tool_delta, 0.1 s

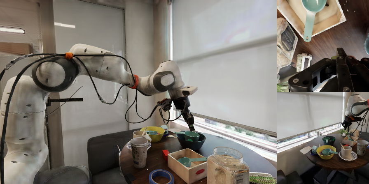R 255 224 647, 34 94 -1, 6 -1 100, 0. Camera 402, 0 6 100, 100 2 0

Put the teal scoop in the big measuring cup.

R502498504501500502499
